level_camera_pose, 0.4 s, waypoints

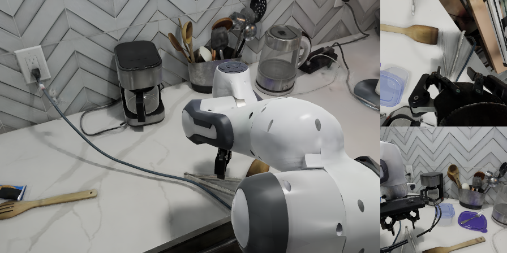R 99 804 696, 1 100 -1, -30 0 -95, 77. Camera 896, 0 68 73, 100 0 0
R525701424501600499470500405077

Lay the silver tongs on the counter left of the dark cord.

R524701425500600500470500405077
